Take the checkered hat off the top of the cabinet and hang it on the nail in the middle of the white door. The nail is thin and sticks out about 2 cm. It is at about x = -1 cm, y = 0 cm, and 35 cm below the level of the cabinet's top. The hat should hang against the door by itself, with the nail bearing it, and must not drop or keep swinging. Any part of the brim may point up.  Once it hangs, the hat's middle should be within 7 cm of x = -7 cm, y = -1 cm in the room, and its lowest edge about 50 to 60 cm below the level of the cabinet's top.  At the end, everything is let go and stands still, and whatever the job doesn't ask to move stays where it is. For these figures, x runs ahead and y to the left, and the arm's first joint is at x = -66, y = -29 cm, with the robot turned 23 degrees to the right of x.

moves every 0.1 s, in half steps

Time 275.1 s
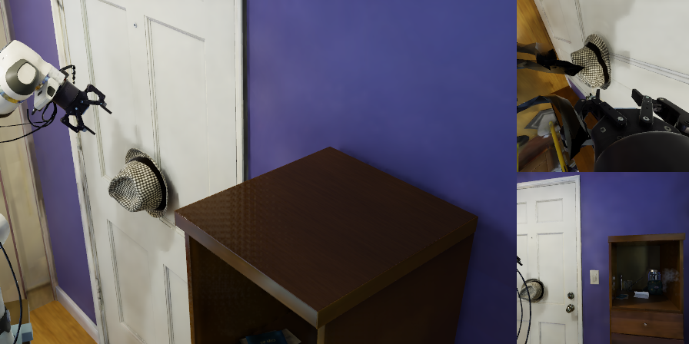C528 R386717724568572514559435549079e292666606

R505508476497500503513
R515512483497500503505
R514510486
R512506492
R507504496
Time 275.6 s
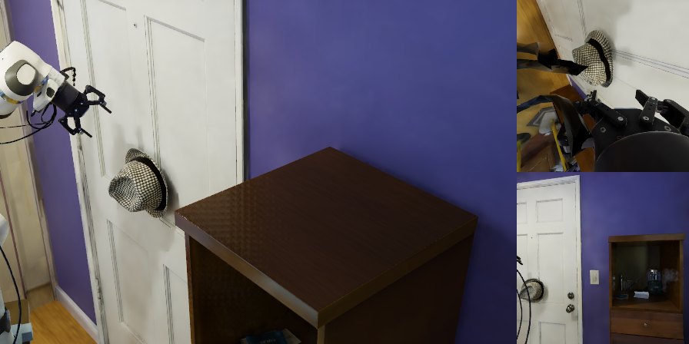C528 R387718721568572512559436549088e292665604

R501504499
hold
R497500503
hold
hold
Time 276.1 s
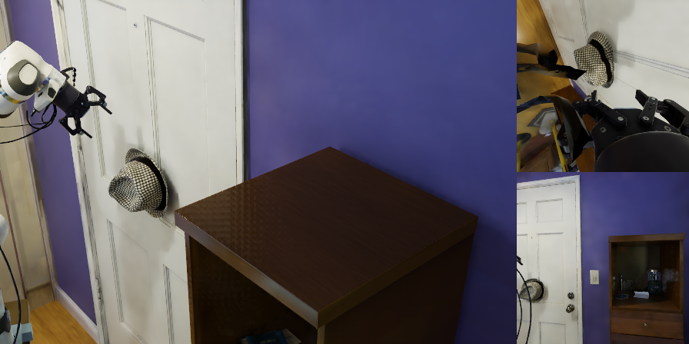C528 R387719721566574513560437550088e294663603

hold
hold
hold
hold
hold
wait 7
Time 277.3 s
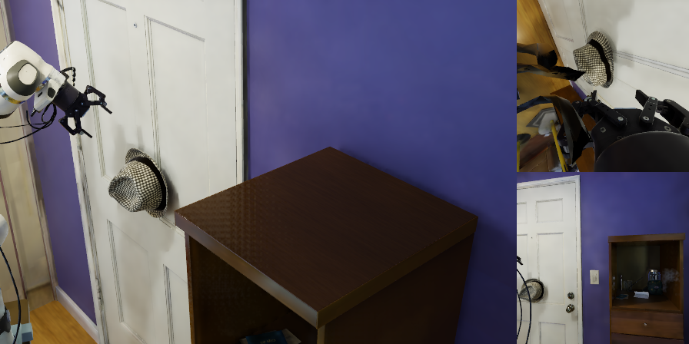C528 R387718721567573513559437550088e294663603

hold
hold
hold
hold
hold
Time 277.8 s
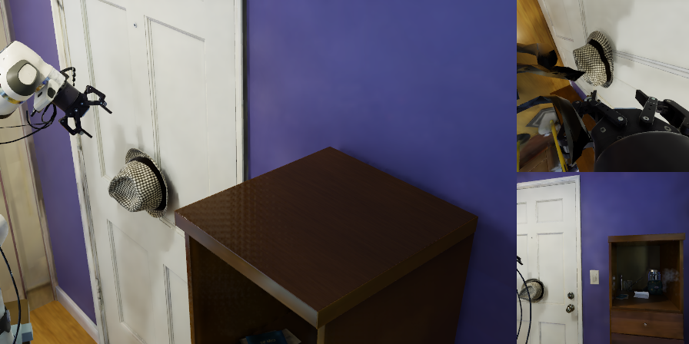C528 R387718721567573513559437550088e294663603

done
